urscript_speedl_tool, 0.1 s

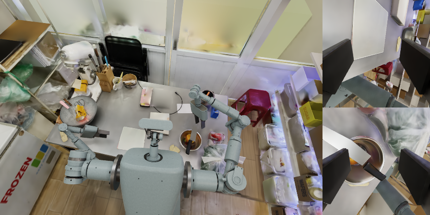R 304 1105 525, 22 89 -39, 41 -45 -79, 62. L -411 1238 492, 84 54 7, 54 -84 6, 59. Camera 1371, 1 86 52, 100 -2 0

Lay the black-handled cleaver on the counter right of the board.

speedl(in_tool([-0.145, 0.018, 0.111, 0.68, 0.05, -1.24]), a=5) # right
rq_move(78) # right
speedl(in_tool([0.000, 0.000, 0.000, 0.00, 0.00, 0.00]), a=5) # left
rq_move(83) # left
